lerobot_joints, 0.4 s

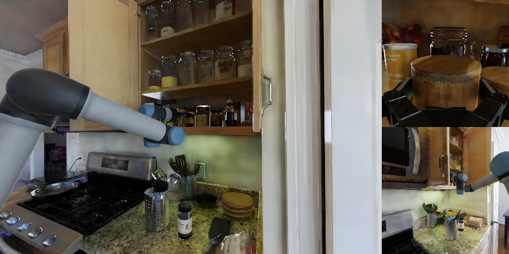R joints -198 -68 87 -197 -85 0, 787 -97 576, 97 -23 -3, -23 -97 0, 83. Camera -29 -500 518, 91 42 0, 42 -91 -1
{"j1.pos": -198.3, "j2.pos": -68.1, "j3.pos": 87.0, "j4.pos": -197.3, "j5.pos": -84.9, "j6.pos": -0.1, "grip.pos": 98}

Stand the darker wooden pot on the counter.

{"j1.pos": -194.6, "j2.pos": -76.3, "j3.pos": 97.7, "j4.pos": -199.7, "j5.pos": -87.2, "j6.pos": 0.0, "grip.pos": 51}
